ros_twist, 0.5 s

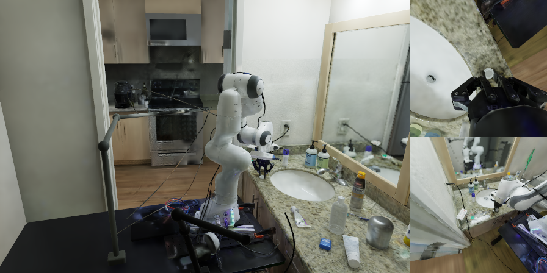R 330 261 14, 0 0 -100, -73 68 0, 29. Camera -408 -1120 744, 25 92 -30, 97 -26 0

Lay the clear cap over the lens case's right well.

twist: {linear: {x: 0.012, y: 0.064, z: 0.069}, angular: {x: 0.00, y: 0.00, z: -0.01}}
gripper: {position: 0.000}
